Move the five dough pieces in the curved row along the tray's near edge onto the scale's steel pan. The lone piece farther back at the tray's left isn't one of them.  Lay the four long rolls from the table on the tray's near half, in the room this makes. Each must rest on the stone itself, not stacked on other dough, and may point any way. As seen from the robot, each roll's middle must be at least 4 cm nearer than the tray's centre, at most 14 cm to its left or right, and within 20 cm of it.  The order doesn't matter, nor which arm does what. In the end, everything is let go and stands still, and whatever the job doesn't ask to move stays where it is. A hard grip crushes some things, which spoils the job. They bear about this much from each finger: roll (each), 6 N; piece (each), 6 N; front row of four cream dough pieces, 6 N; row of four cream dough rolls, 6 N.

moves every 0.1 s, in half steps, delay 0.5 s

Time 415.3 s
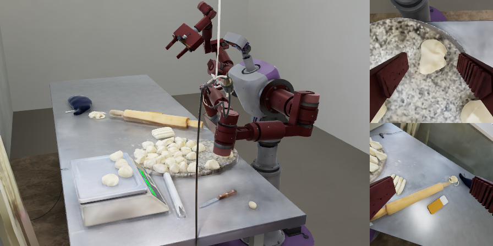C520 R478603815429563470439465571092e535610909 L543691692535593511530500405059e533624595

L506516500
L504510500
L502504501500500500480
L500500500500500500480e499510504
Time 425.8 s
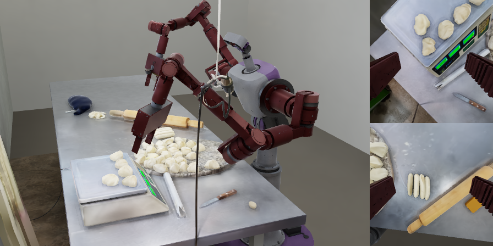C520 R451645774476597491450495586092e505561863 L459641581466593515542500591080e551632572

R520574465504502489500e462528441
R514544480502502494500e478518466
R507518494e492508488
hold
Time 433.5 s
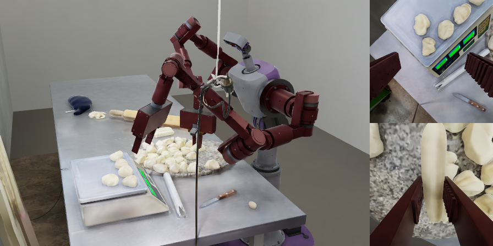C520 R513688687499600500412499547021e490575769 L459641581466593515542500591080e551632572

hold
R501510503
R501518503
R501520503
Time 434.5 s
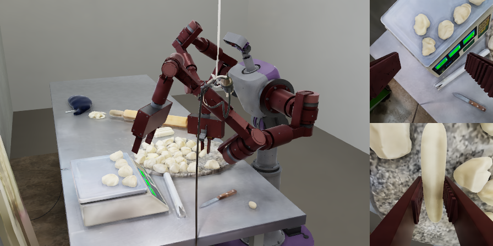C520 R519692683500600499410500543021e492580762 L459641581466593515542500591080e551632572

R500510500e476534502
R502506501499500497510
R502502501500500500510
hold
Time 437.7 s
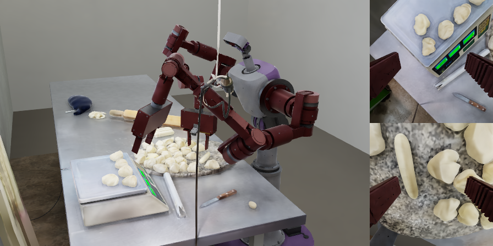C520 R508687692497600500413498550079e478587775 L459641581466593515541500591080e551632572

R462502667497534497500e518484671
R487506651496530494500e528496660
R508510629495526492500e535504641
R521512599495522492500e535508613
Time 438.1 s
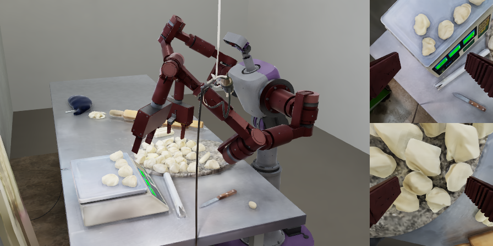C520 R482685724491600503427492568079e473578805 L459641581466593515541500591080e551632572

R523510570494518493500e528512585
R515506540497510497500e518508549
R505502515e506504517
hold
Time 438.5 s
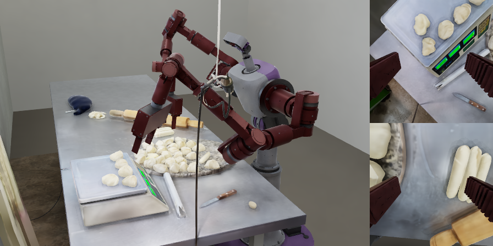C520 R476686759495600502445495583079e476574839 L459641581466593515541500591080e551632572

hold
hold
hold
R506508502500500500462
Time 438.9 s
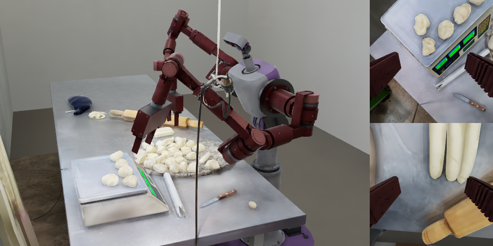C520 R480688772500600500454500589079e482576855 L459641581466593515541500591080e551632572

R511518504500502500462
R513522505500502500484
R512522507
R512522507
R512520507
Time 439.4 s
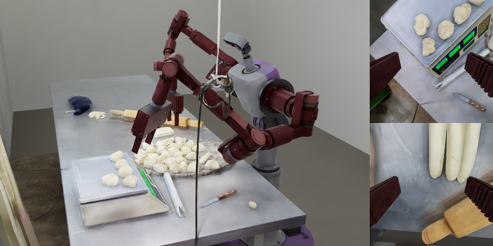C520 R480688772500600500454500589068e482576856 L459641581466593515541500591080e551632572

R511522506
R509522505e500490487
R506524502e499490485
R501524503
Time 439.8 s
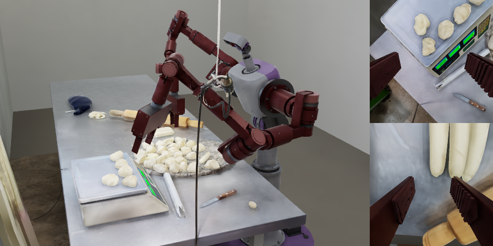C520 R482692773500600499455501590042e481577855 L459641581466593515541500591080e551632572

R502526501
R502526501
R500518500
R500512500
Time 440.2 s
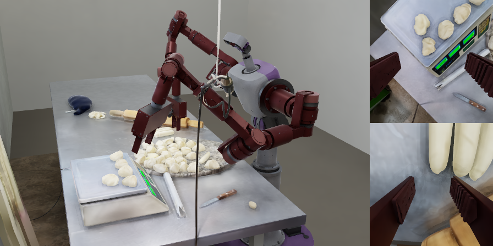C520 R484697774500600499455501590042e480577854 L459641581466593515541500591080e551632572

R496506499
R489502494e502490488
R487500489500502500500e502488484
R483498487
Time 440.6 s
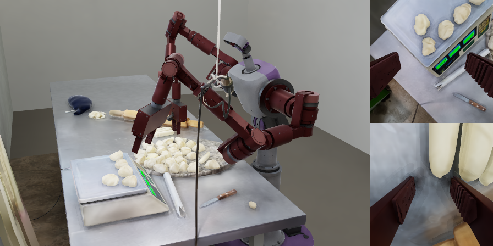C520 R484702774500600499455501590042e478577851 L459641581466593515541500591080e551632572

R484500486500504500500
R487500482
R485500484500504500500
R481500487500506500500
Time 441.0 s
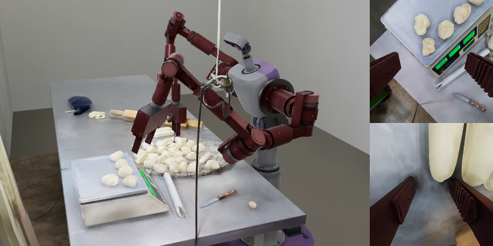C520 R484704773500600499455500590042e477577849 L459641581466593515541500591080e551632572

R481500489
R481500489
R478500490500502500500
R478500490
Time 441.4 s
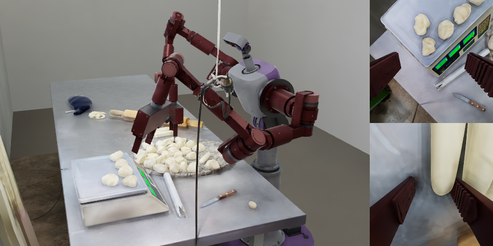C520 R480704770499600500458500591042e476577846 L459641581466593515541500591080e551632572

R480500490500504500500e499496487
R482502491e499494487
R480502490
R478500490500502500500
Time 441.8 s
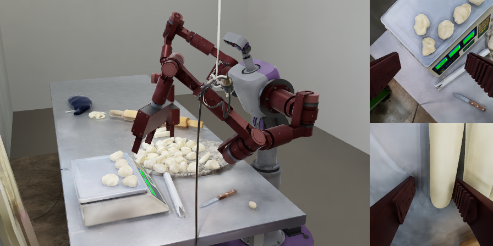C520 R476704768499600499460500592042e475578844 L459641581466593515541500591080e551632572

R483500489
R488500493
R492500497500502500479
R498500499500502500479
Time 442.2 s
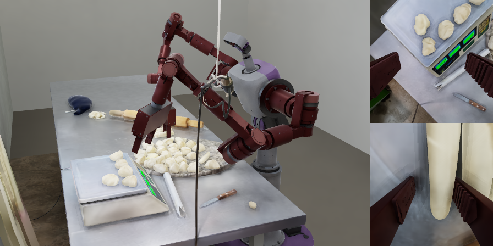C520 R471704765499600499462500593042e474578842 L459641581466593515541500591080e551632572

R500500500500500500493
hold
hold
hold
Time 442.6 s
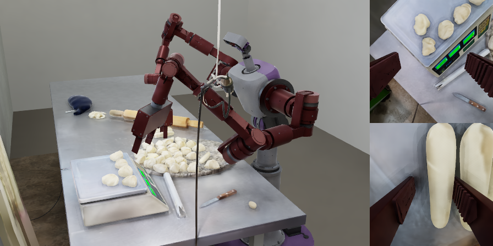C520 R468704764499600499463500593035e474578841 L459641581466593515541500591080e551632572

R500494500
R500488500
R500482500
R501476498
R501474498
R500474500
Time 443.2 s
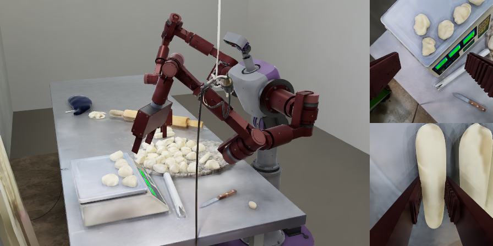C520 R468704764500600500464500593023e474578841 L459641581466593515541500591080e551632572

R500474500
R500474500
R498474499
R498474499
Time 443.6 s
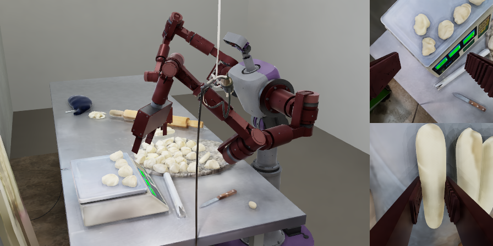C520 R468700764500600500464500593023e475577842 L459641581466593515541500591080e551632572

R500474500
R500474500
R498486499
R498496499
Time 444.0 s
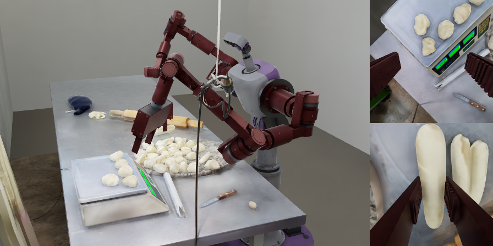C520 R468694764500600500464500593023e477575843 L459641581466593515541500591080e551632572

hold
hold
R501498492500498500500e498500493
R502492467501492503500e493494467
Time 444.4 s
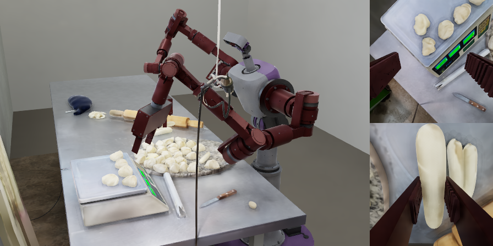C520 R468689764500600500464500593023e479573845 L459641581466593515541500591080e551632572

R508484433502484505500e489488432
R520480401504476508500e488484400
R536480375502470507500e491486375
R560484354502464505500e498492356
R590488343502460505500e507500343
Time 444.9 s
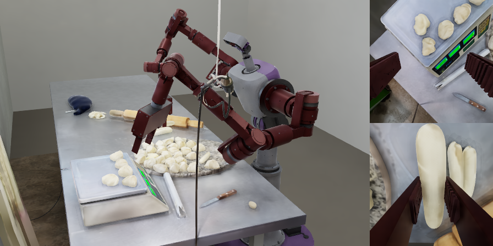C520 R468688762499600500463500593023e479573842 L459641581466593515541500591080e551632572

R620496342501460503500e520508337
R645502349501460498500e534516340
R665510365501458496500e545524344
R671512389502462494500e551530361
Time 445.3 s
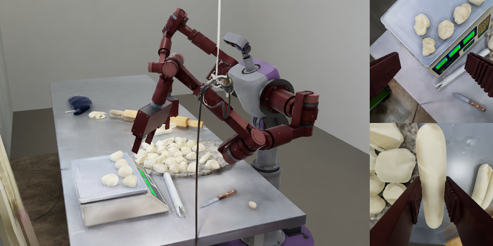C520 R473684739494600500446496584023e477570821 L459641581466593515541500591080e551632572

R667514412503468492500e554532382
R649514438501472492500e552530404
R615510461500480494500e541522434
R568506478501488496500e525514460
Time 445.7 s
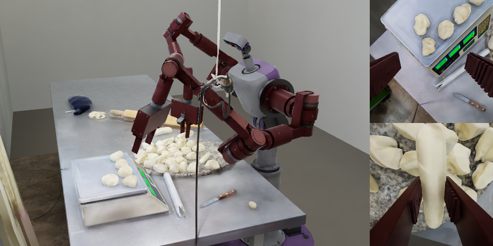C520 R500683706493600499423496564023e482572788 L459641581466593515541500591080e551632572

R524504492e510506485
R504502500
hold
hold
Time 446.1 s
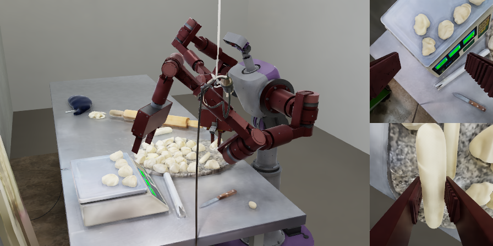C520 R534685688499600499411500545023e492578764 L459641581466593515541500591080e551632572

hold
R500508500
R502518501
R502522501
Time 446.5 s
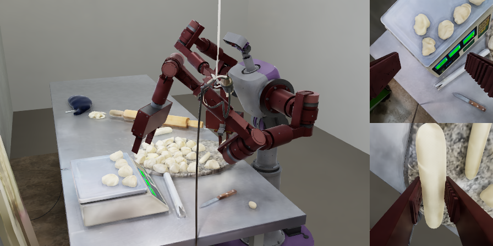C520 R540686686501600499409501541023e495580760 L459641581466593515541500591080e551632572

R501524503e483528494
R501522503e479534492
R502522501
R502522501
R500522500500498500500
R500522500e483532494
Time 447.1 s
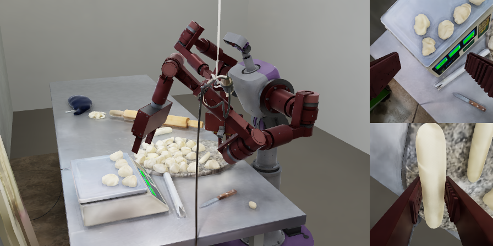C520 R540689686500600499409501542023e494581759 L459641581466593515541500591080e551632572

R500524500e481538493
R502518501
R502510501
R500504500500500500511
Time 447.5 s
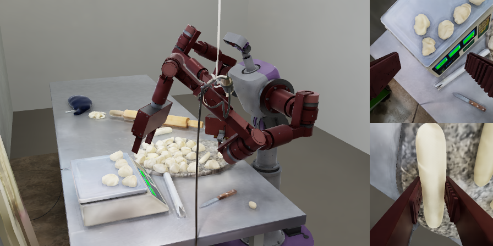C520 R540694686501600499409501542023e491587758 L459641581466593515541500591080e551632572

R500502500500500500511e492514499
Re492512499
hold
hold
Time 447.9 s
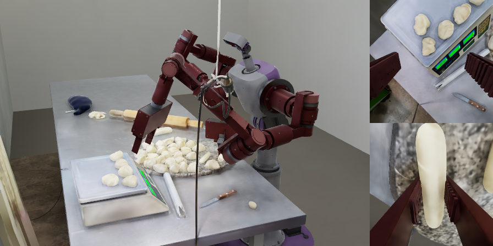C520 R540698687501600499409501541023e489592756 L459641581466593515541500591080e551632572

hold
R498492499
R500486500
R500482500
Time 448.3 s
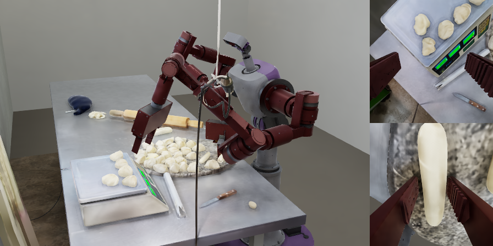C520 R540699687501600500409501541034e488593756 L459641581466593515541500591080e551632572

R500478500e490512505
R500478500e486516503
R501478498
R500478500
R500478500
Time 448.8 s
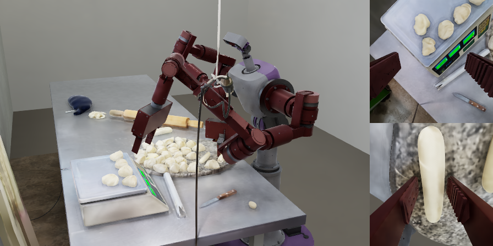C520 R540697687500600499409501541034e488593756 L459641581466593515541500591080e551632572

R500478500500500500540
R500478500500500500540e492508504
R500488500500500500523e493512502
R501498498500500500506
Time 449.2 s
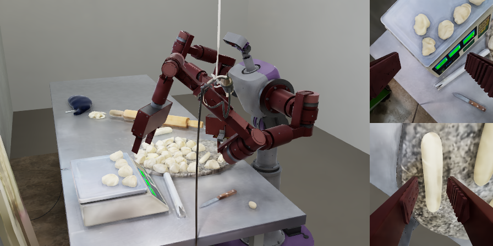C520 R540692687500600500409501541034e487594757 L459641581466593515541500591080e551632572

hold
hold
hold
R486498503e493498508
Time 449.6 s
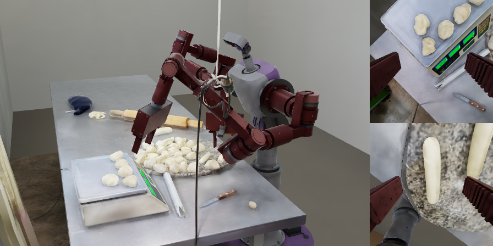C520 R540687687500600500409501541076e487593758 L459641581466593515541500591080e551632572

R452496510499506502500e479492528
R406494523499514504500e461486554
R366492540498518506500e449482581
R337488559500522506500e441478606
R323488582500526504500e443478626
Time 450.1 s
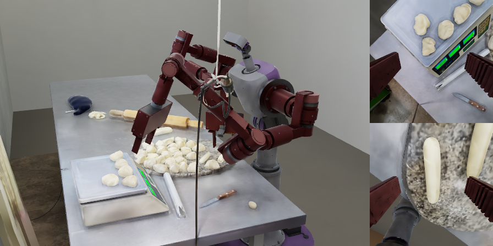C520 R540687687500600500409501541079e485593759 L459641581466593515541500591080e551632572

R316488607500528504500e445480648
R322490628499530504500e456486661
R338494645500532500500e469492670
R360500655501530498500e485498667
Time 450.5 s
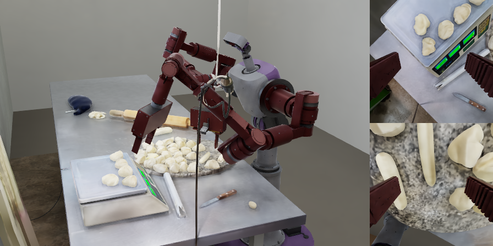C520 R517686693497600499413498550079e477591773 L459641581466593515541500591080e551632572

R387506655499528497500e500504662
R412510651498528495500e512510652
R440512633498524495500e520514631
R459512611498520495500e522516608
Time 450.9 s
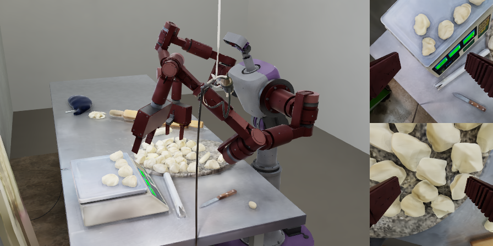C520 R479684718494600500426496567079e467587804 L459641581466593515541500591080e551632572

R474512582498514495500e520514578
R487508546497508497500e513508545
R496502516e505502517
hold
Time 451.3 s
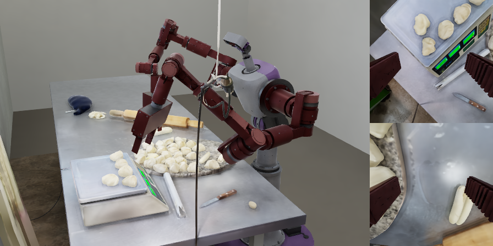C520 R456686750497600501441498581079e467588836 L459641581466593515541500591080e551632572

hold
hold
hold
R501510498500500500462
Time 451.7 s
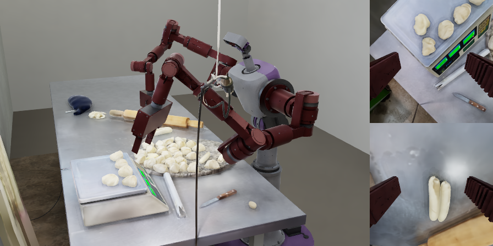C520 R451688765500600499448500585079e471590851 L459641581466593515541500591080e551632572

R501520498500500500462
R501522498500500500484
R501522498
R499522497
R499522497
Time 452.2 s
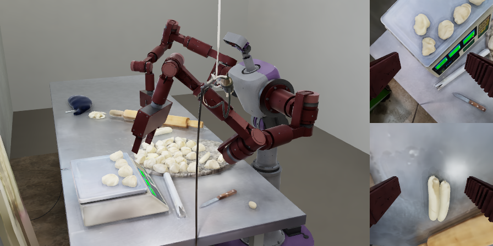C520 R451688765500600499448501585068e471590852 L459641581466593515541500591080e551632572

R501522498
R501522498
R500522500
R500522500
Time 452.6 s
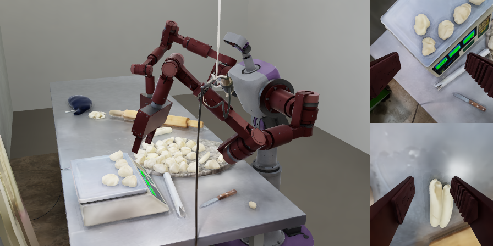C520 R451692764500600499448501585043e470592851 L459641581466593515541500591080e551632572

R500524500
R500524500
R500516500
R502510501
